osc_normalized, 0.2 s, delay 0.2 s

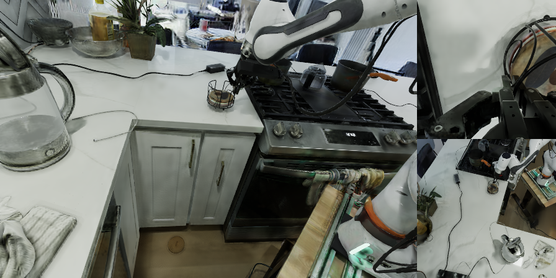R 627 -84 82, 22 -10 -97, 67 74 7, 5. Camera 211 625 451, 46 -64 -62, -73 -66 14

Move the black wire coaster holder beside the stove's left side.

[-0.003, -0.004, -0.026, 0.000, 0.000, 0.000, 1.00]
